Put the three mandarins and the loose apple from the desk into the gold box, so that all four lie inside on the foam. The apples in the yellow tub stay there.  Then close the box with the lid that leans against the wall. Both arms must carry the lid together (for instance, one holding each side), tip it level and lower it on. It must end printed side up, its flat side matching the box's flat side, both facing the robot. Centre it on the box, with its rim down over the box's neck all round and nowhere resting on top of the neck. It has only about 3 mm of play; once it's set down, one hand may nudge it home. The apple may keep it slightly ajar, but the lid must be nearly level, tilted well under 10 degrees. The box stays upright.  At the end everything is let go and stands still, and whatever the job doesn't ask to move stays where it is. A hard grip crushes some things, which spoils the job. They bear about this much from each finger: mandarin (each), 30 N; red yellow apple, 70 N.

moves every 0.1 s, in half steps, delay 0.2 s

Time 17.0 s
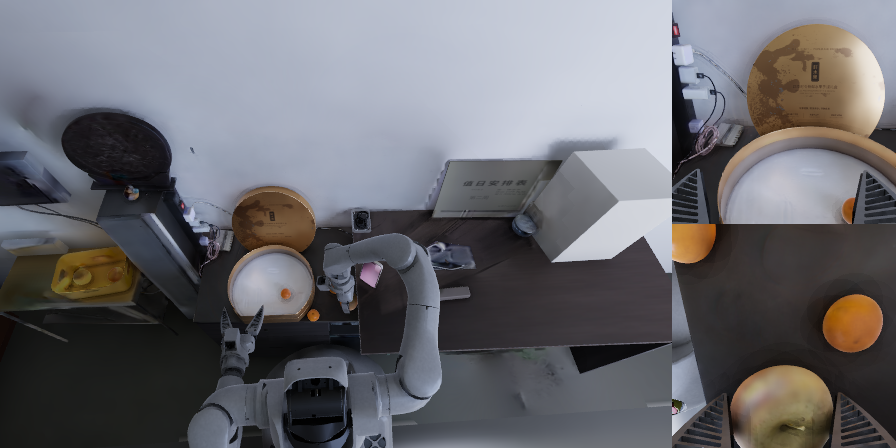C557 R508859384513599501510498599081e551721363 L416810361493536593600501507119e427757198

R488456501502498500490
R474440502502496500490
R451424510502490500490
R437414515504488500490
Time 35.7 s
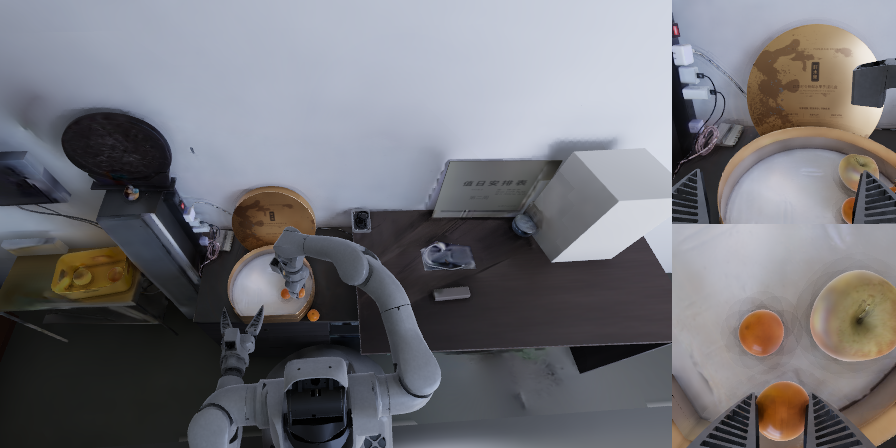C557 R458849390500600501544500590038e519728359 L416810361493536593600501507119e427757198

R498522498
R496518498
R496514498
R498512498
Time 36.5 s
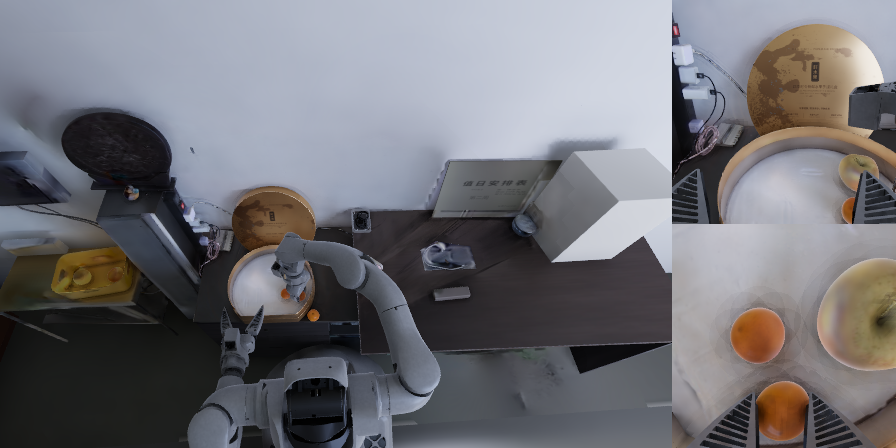C557 R457856390499600501543500590038e518734359 L416810361493536593600501507119e427757198

R502504498500500498523
R500500500500500500523
R500500498500500500514
hold
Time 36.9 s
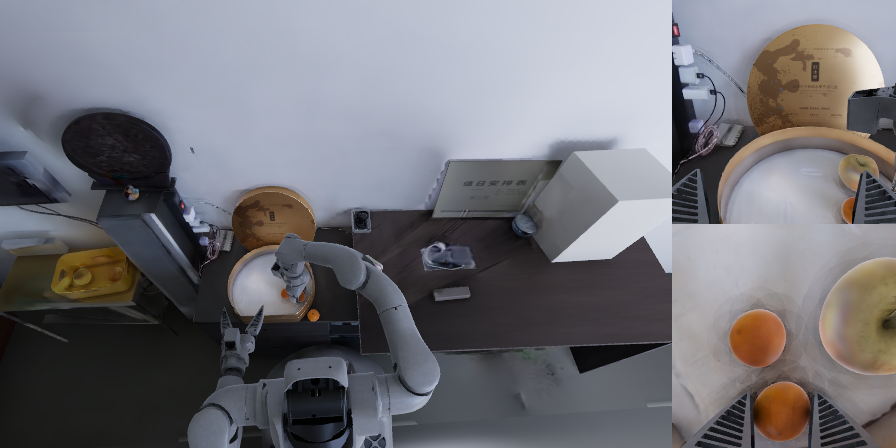C557 R457858389499600500544500590046e518737358 L416810361493536593600501507119e427757198

R496498498
R498498496
hold
hold
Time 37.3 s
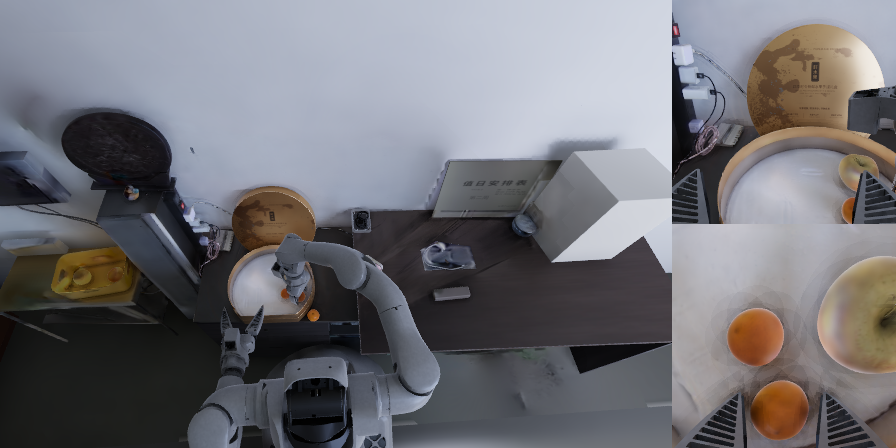C557 R458858389500600501544500590059e518737358 L416810361493536593600501507119e427757198

hold
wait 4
R500476500
R500452498
R513426493
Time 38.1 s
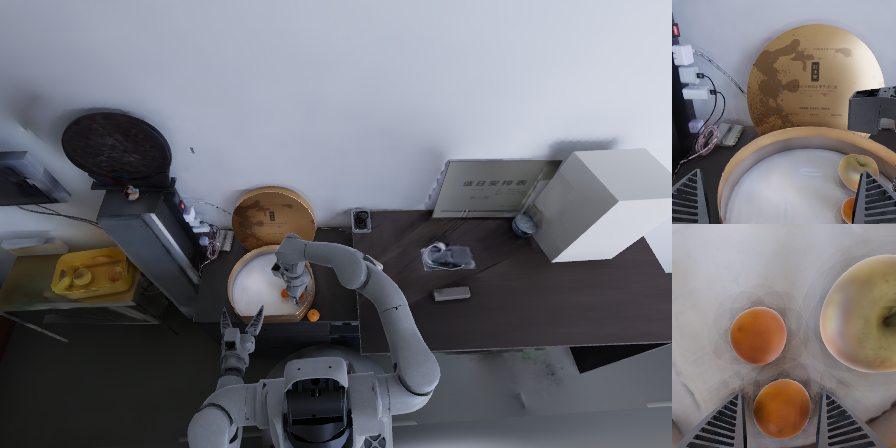C557 R457857389499600500544500590059e519735359 L416810361493536593600501507119e427757198

R521412485
R534426472500500498506
R543448461500500498506
R537466465
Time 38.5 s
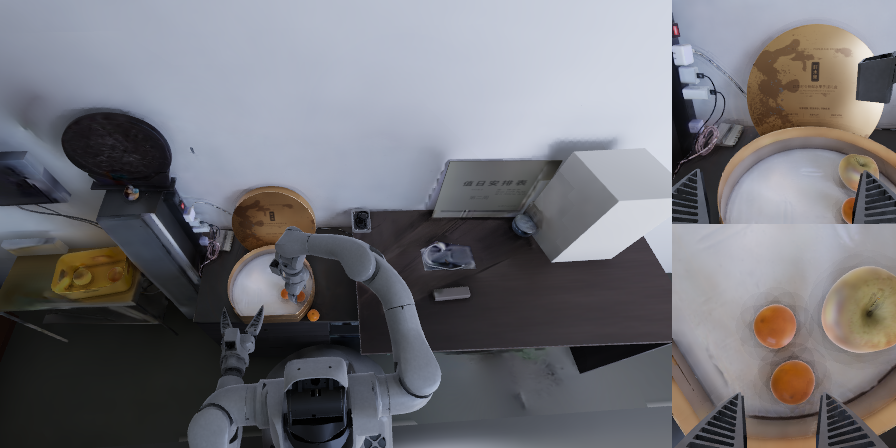C557 R459843385499600500544501590060e523725361 L416810361493536593600501507119e427757198

R537490465502500500506
R537512459502500500505
R537518459
R524510476
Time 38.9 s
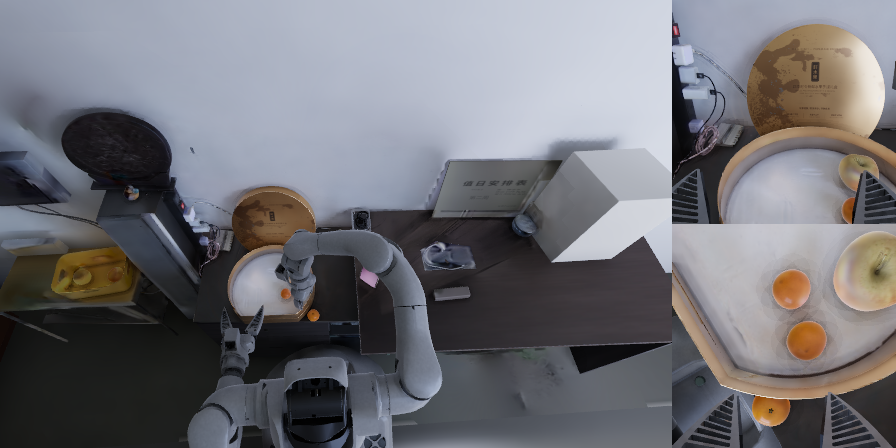C557 R466839377499600500544500590067e532717362 L416810361493536593600501507119e427757198

R515520489
R511530493
R509532491
R509528493
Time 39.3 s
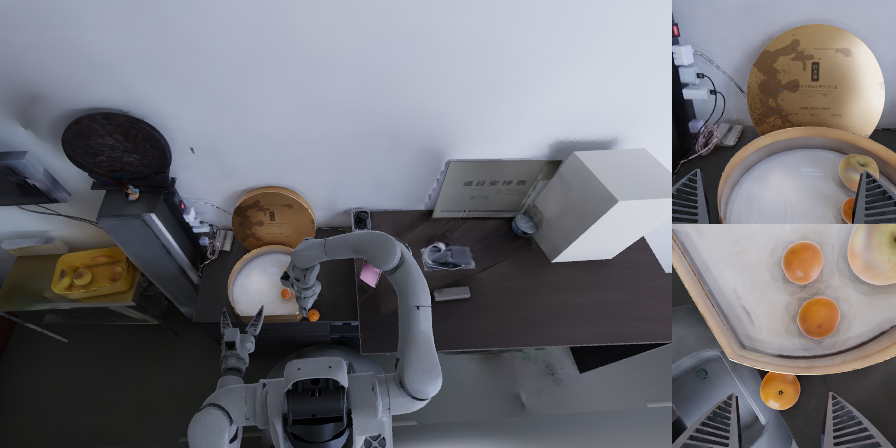C557 R470842372499600501544500590068e537716363 L416810361493536593600501507119e427757198

R508524495
R508520497
R508518499
R508516499
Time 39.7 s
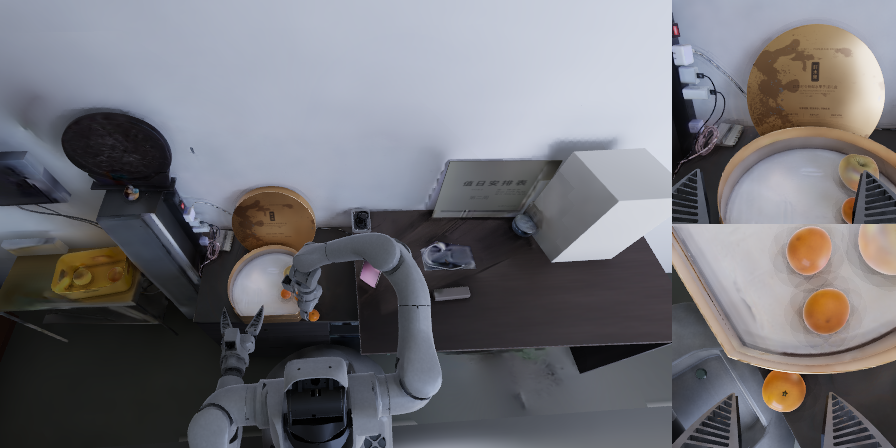C557 R470846371499600500544500590068e538718363 L416810361493536593600501507119e427757198

R506516496
R506516496
R506514498
R506510498
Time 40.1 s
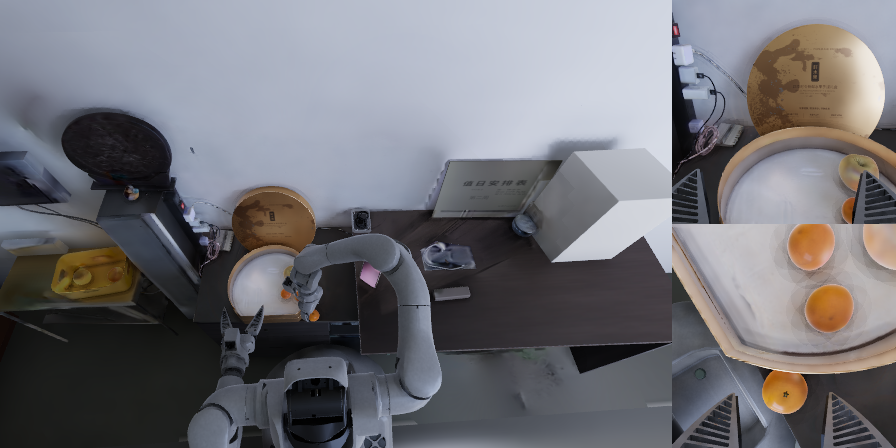C557 R471848370499600500544500590068e538720363 L416810361493536593600501507119e427757198

R506508500e504514502
R506506500e504512500
R506504498
R506504498
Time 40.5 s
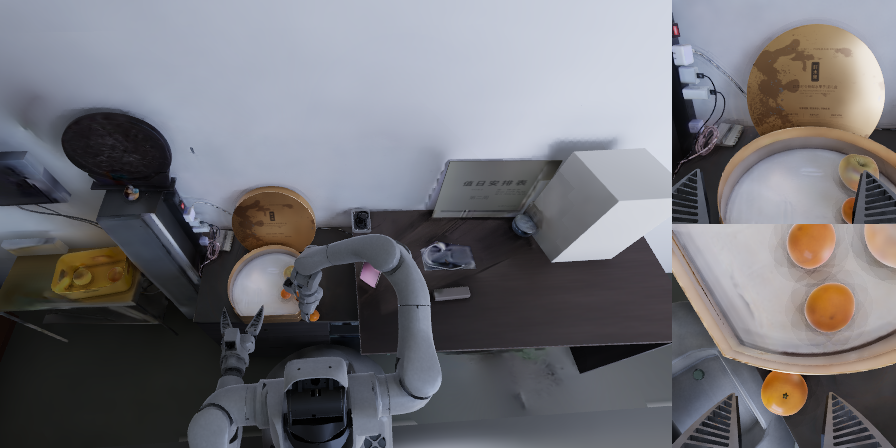C557 R471849370499600501544500590068e538721363 L416810361493536593600501507119e427757198

R504504498
R504504498
hold
hold
hold
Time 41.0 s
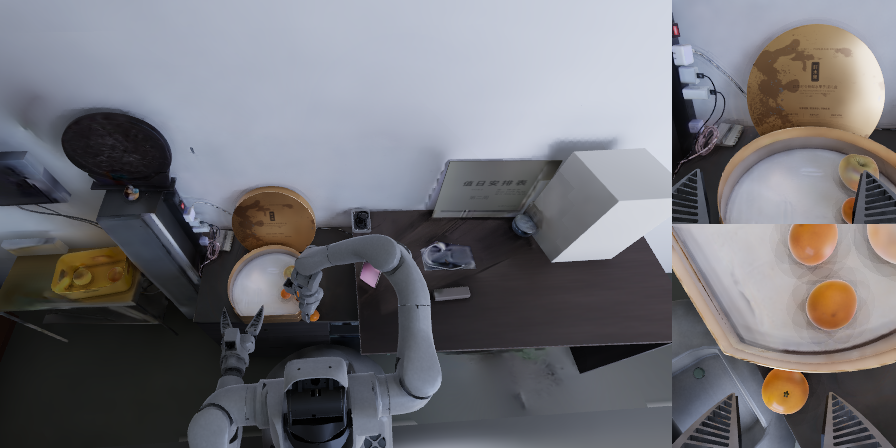C557 R471850370499600500544500590068e538722363 L416810361493536593600501507119e427757198

R500522500
R500542500
R498550498500500500495
R494548498498500502495
R494538498498500502493
R494528498500502500493
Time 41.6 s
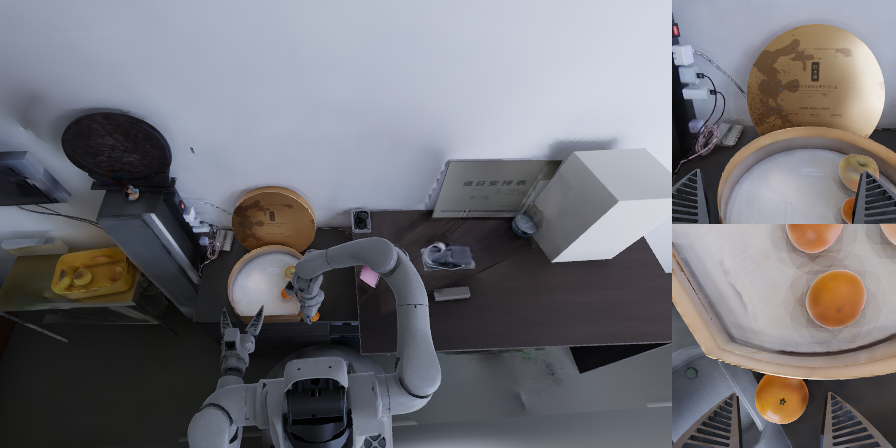C557 R472857370500600501543499590065e537726363 L416810361493536593600501507119e427757198

R494514498500502500493
R496504498500502502493e504512500
R496500498500500502493e506508500
R496500498500500502493
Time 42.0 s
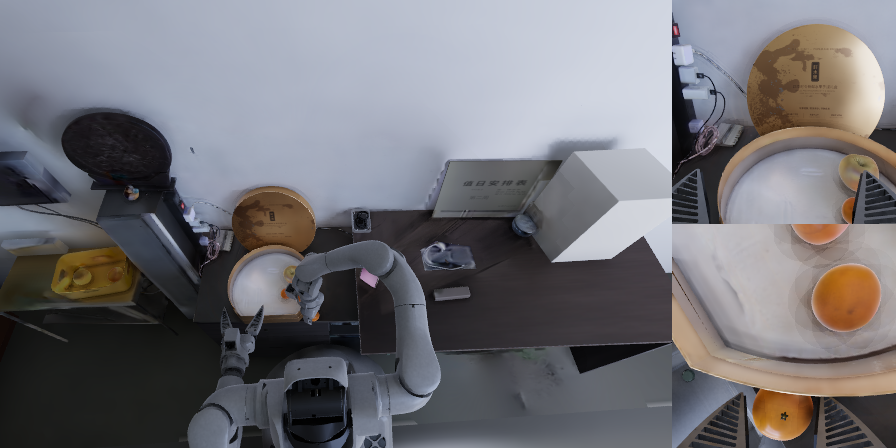C557 R472862370500600501543499590054e536730363 L416810361493536593600501507119e427757198

R498500498498500500493
R496500498498500500493
R496500498500500500493
R498500498500500500493
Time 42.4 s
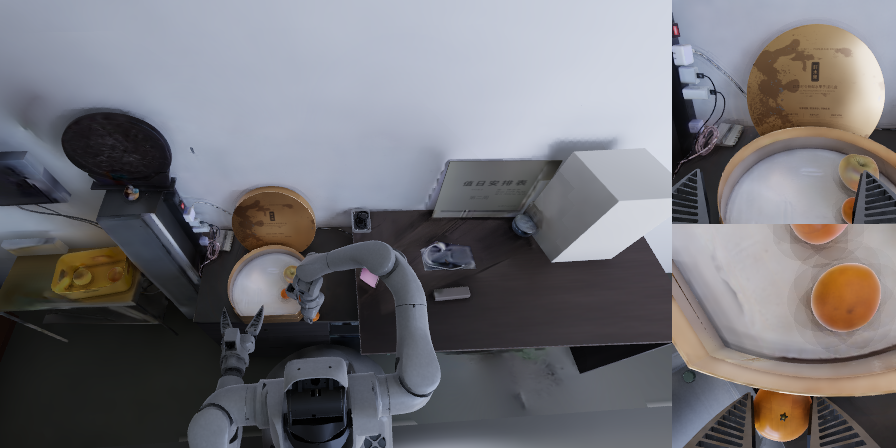C557 R472862370500600500544500590043e537731363 L416810361493536593600501507119e427757198

R498500498500500502493
R498498500500500502495
R498500502500500500495
R498488502500500500507
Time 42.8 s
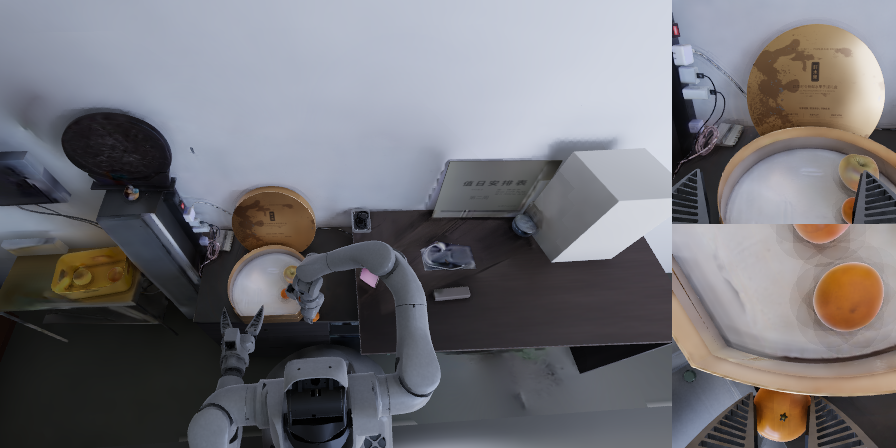C557 R472862370500600500543500590040e537731363 L416810361493536593600501507119e427757198

R500476500
R502450500500498500500
R504432502502496500500
R504406506504494502500
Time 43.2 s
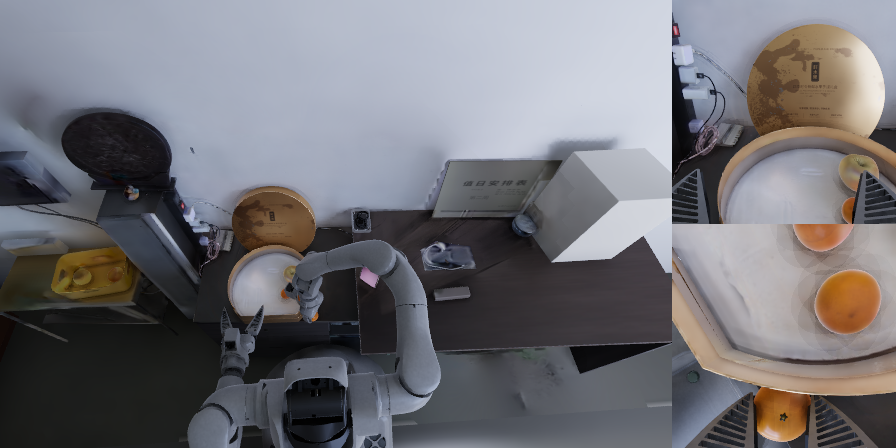C557 R471859370499600500543501590041e538729363 L416810361493536593600501507119e427757198

R504386506504492502500
R472402526506484504500e504460496
R439426540508476507500e476488498
R437468540506478506500
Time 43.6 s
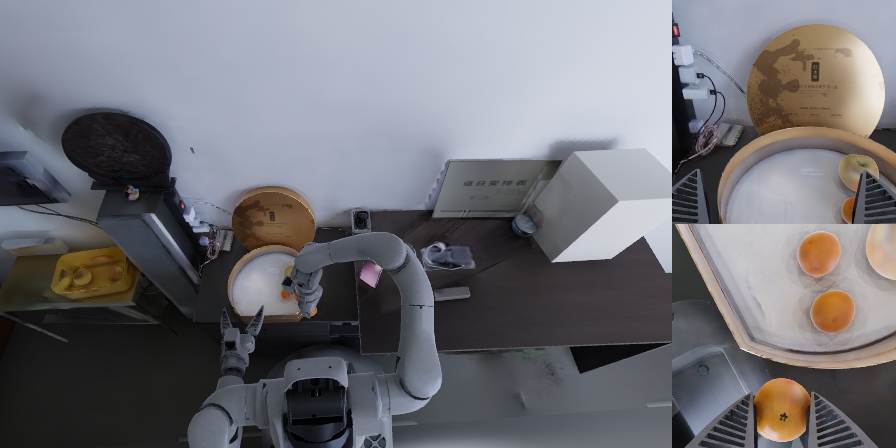C557 R469840370497600502538500593041e540718363 L416810361493536593600501507119e427757198

R438494532506482506500
R440504528504484504500
R459504515502488502500
R459504517504488502500
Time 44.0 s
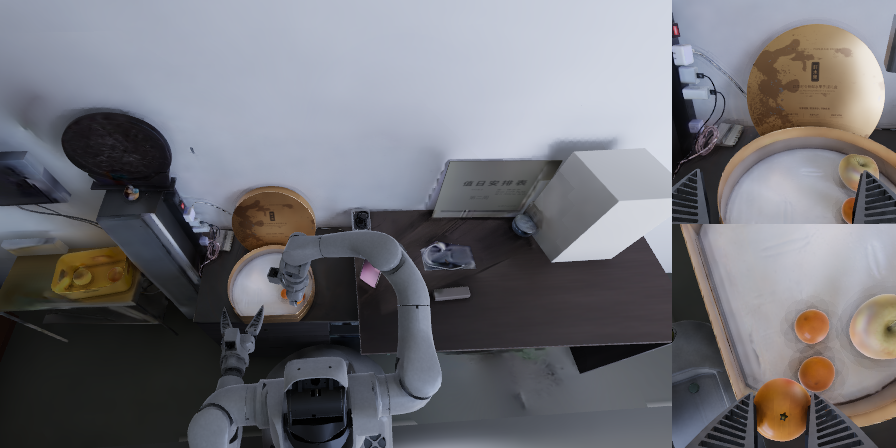C557 R455833378491599506524497597041e533719363 L416810361493536593600501507119e427757198

R446502526504484504500e461500491
R436502529504482506500e453500489
R452498525506488504500
R452502525506488504500
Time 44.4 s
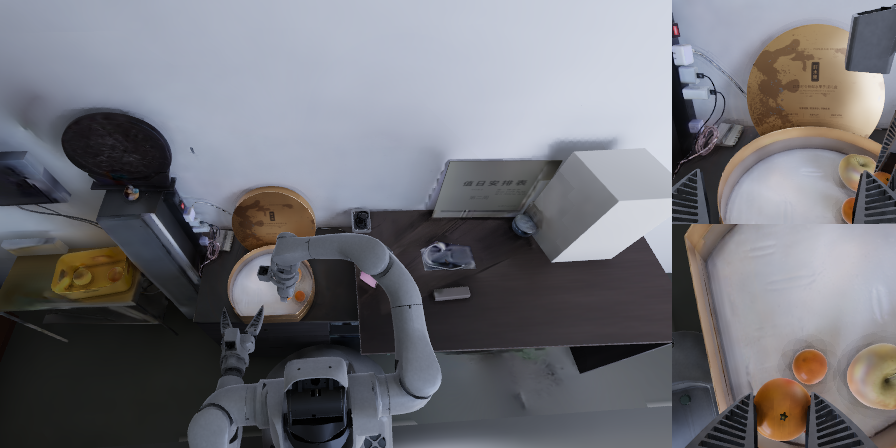C557 R445834382487599506514496599041e526721361 L416810361493536593600501507119e427757198

R444506532506484504500
R434508531506482506500
R455506519504488504500
R473534512502492504500
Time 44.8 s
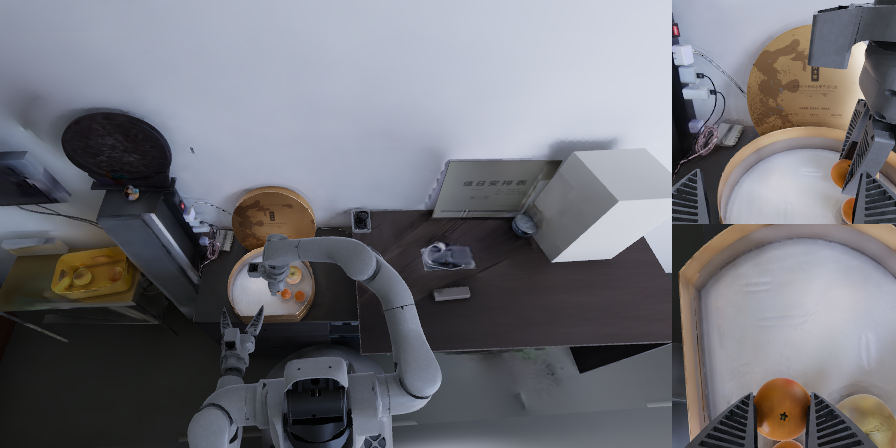C557 R434834388483598508504492600041e519723359 L416810361493536593600501507119e427757198

R479560513502492502500e492562495
R479570507502490502500e490572493
R490552495
R496544496
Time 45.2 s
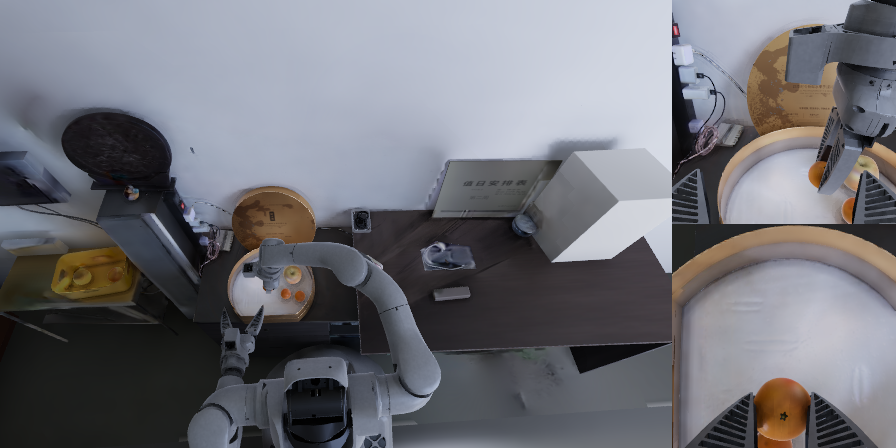C557 R428841392480598510497490599041e514729357 L416810361493536593600501507119e427757198

R500540502500498502500
R500540498
R502532502
R502526504e504534496
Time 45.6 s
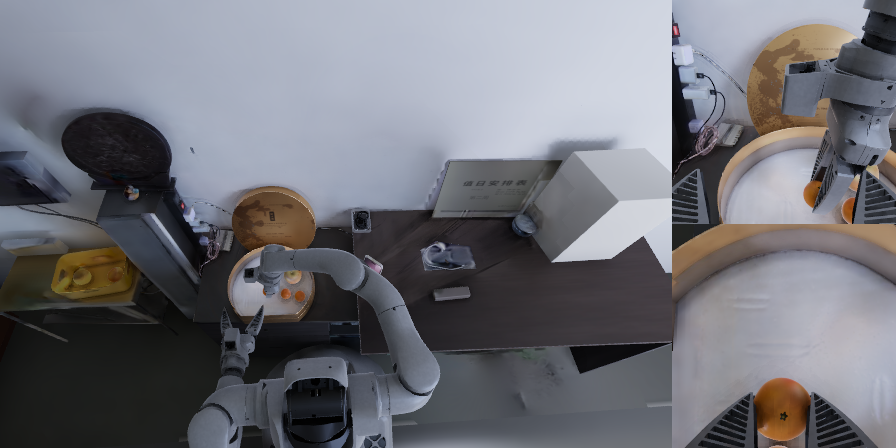C557 R427849391479597508495491599041e513737356 L416810361493536593600501507119e427757198

R502522504502498500500e506534496
R510524497
R508518497
R504514500
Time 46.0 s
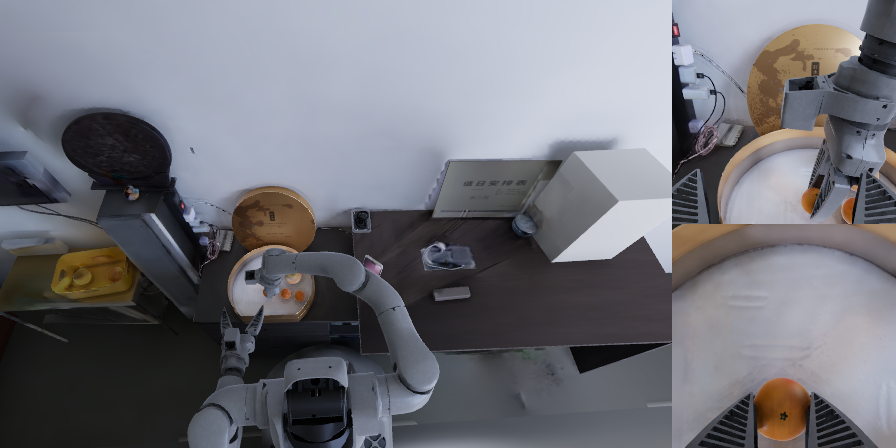C557 R426854392478597509494490599041e514742356 L416810361493536593600501507119e427757198

R502512504
R502512504
R502512502
R502508502502498500522e506516498
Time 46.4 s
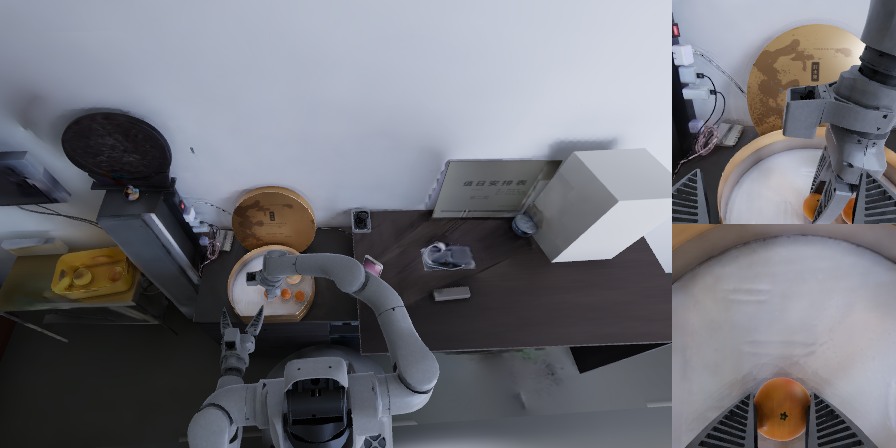C557 R427856391478597509495490599041e514744355 L416810361493536593600501507119e427757198

R502504502502498500522e506514498
R508508497498500500514
R506504498
hold
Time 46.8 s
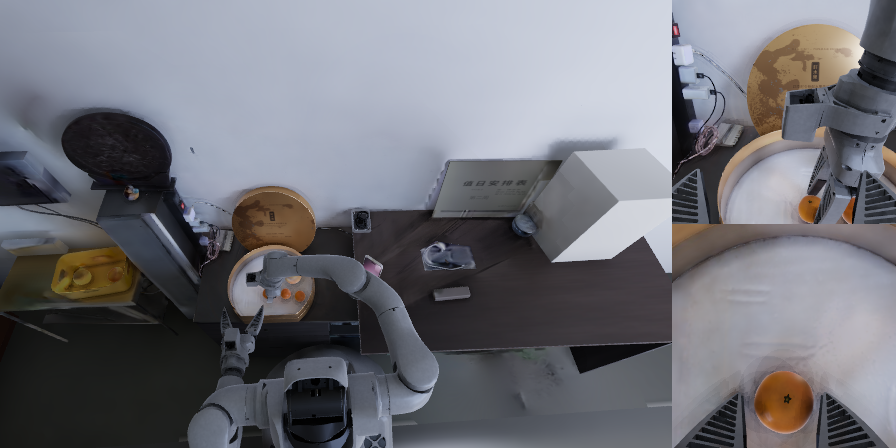C557 R426857391478597509494489599060e514746355 L416810361493536593600501507119e427757198

hold
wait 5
R500478500504500500500 L493504520501504508500
R500456500506500500500 L485506537501510516500
R506436504508500499500 L484510553502514522500
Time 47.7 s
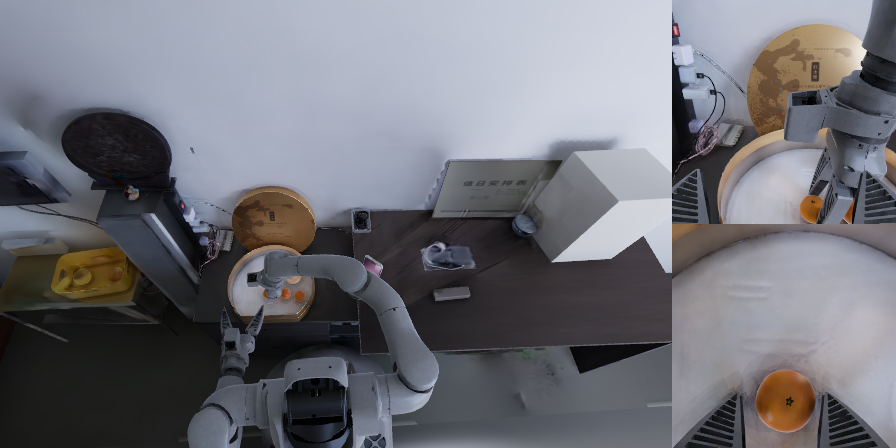C557 R427857391478597509494489599061e515745355 L415810362493536593600502506119e426759199

R508426507510502499500 L481510563504514526500
R506438506508502499500 L484508555502512522500
R513440513512500499500 L484506555502514522500
R517432515514500499500 L482508561502514526500
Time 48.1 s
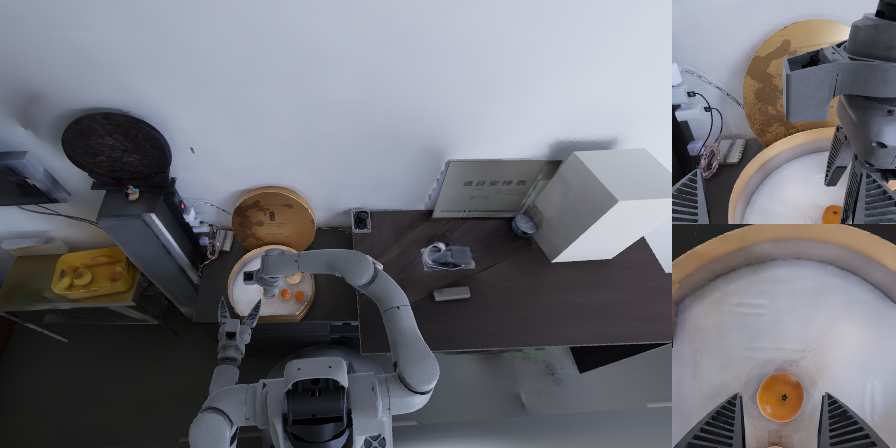C557 R426845391477596514494484598061e517739358 L411812371495534594598517499119e418769206

R519442513512500499500 L484508553502512522500
R532452526516502499509 L484506553502514522500
R543454537522502502508 L480510561504514526500
R542464533518502501505 L484504553504512522500
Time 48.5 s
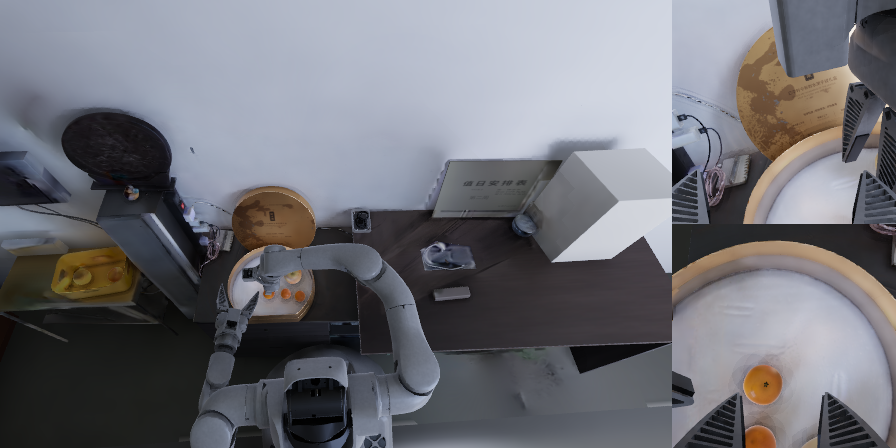C557 R428834393477594523494475597063e521733360 L408814381498533595594533490119e408778215

R547478538518500499509e543472511 L486504553503514520500
R553484546522500500508e549470510 L480506561502516524500
R543482543520500501505 L482504553504512522500
R545486539520502501509 L482502553504512522500
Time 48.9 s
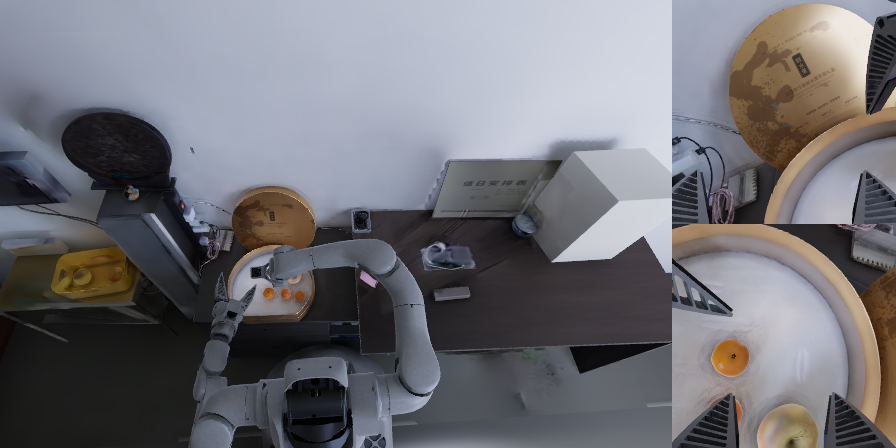C557 R437828401476590537494461592074e530730362 L404817392502531595587547482119e398782225

R553490546522502502509 L482506559504514526500
R548496536516502501505e542488503 L484504555502512522500
R547494540518500501509e542486501 L484504555502514522500
R549484548524500502508 L482506561504516526500
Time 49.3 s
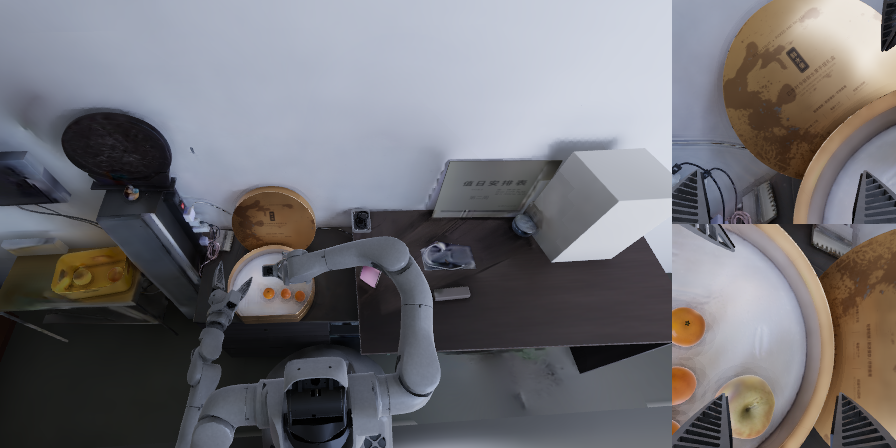C557 R446825410476583550495448585083e539729364 L400818402505530595576561477119e389783235

R545488541520502501505 L484504553502512522500
R547492540518502501509 L482504553502512522500
R553494546522500502509 L480506559504514526500
R547496540518500501505 L482504553502512522500
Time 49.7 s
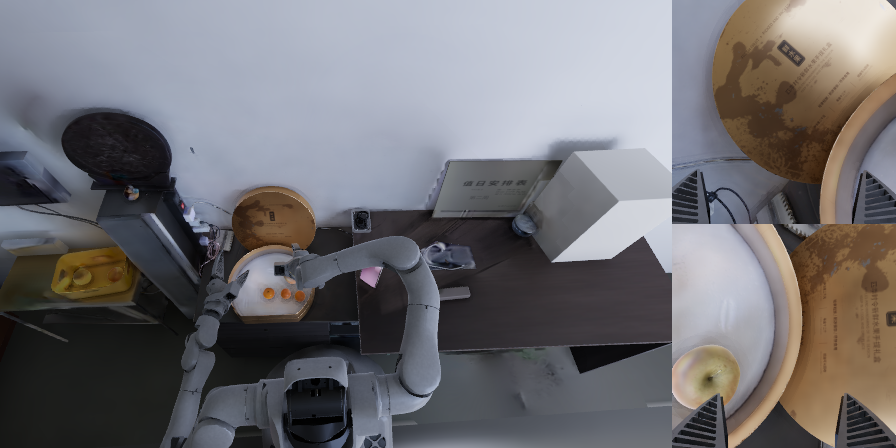C557 R455823418475575561496436577092e548728364 L396820412509530595564572472119e382783246

R545496537518500501509 L480500555502512522500
R551492546522502502508 L480504559504516526500
R548496536518502501505 L480502553504514524500
R545500539518500501508 L476498556504512524500
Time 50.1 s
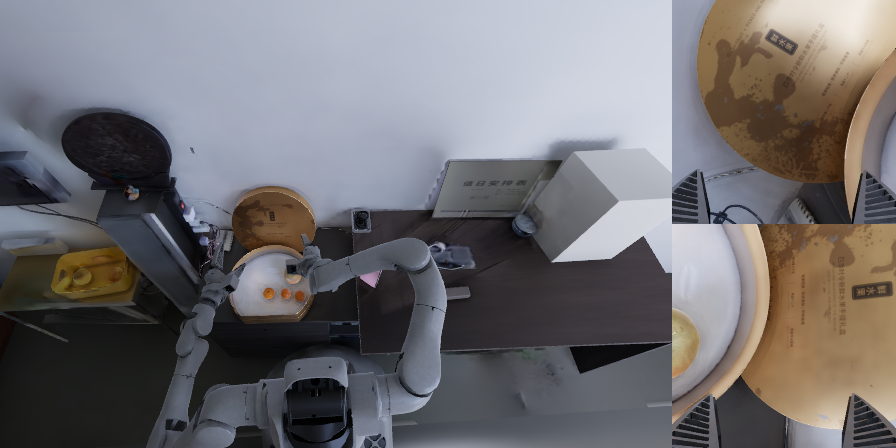C557 R464821427474564572496425566103e556730363 L393823423513530594548581467119e376781257

R547500550522500502508 L475502566504514526500
R537502537518502501505e531536488 L476496554504512522500
R527510540518502501505e521550487 L474492554504512522500
R527522546518502499500 L478500557504512524500
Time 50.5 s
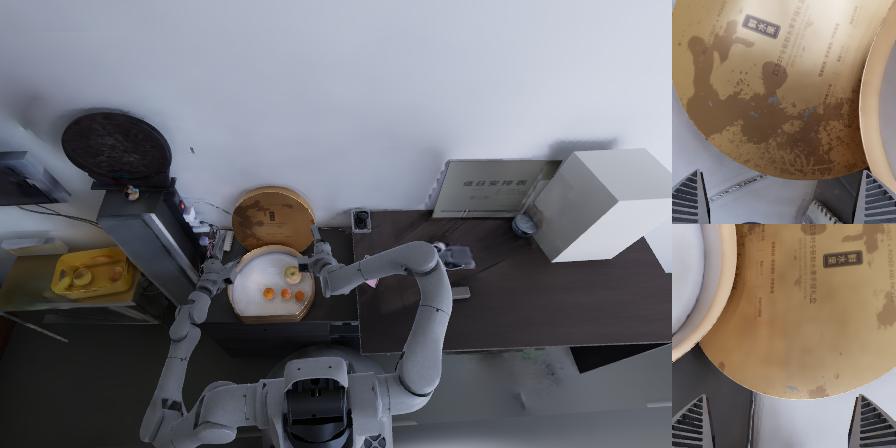C557 R472820436473553581497416554112e563734361 L389825433516532593531588465119e371778270

R529526542516502499500 L476492556504510522500
R511522535514500501500 L481488547505508516500
R504522528510500501500e501550488 L483490537505508512500
R500520522508502501500e499552488 L488494529503506510500
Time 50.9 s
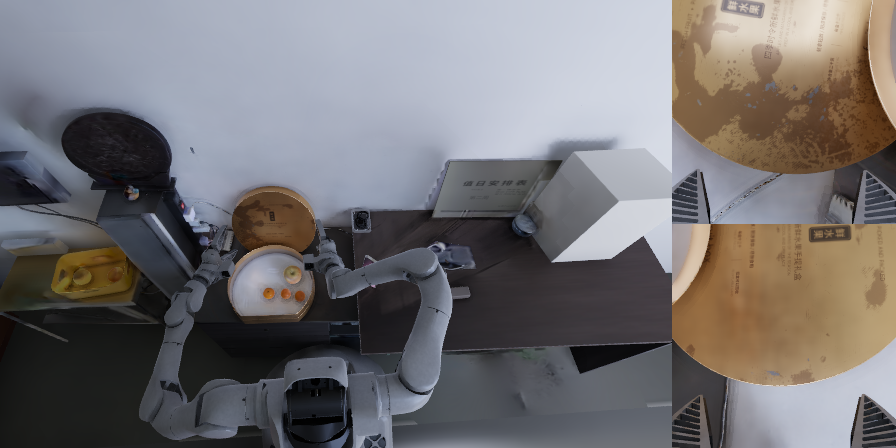C557 R476822445473542587498410543116e565742359 L385827443519533592514592464119e369775281

R511526517504504498500 L488494523501504510500
R507520515504502498500 L493494518501504508500
R501510514504500500500 L493496516502504506500
R501510510504500500500e505530488 L495498514
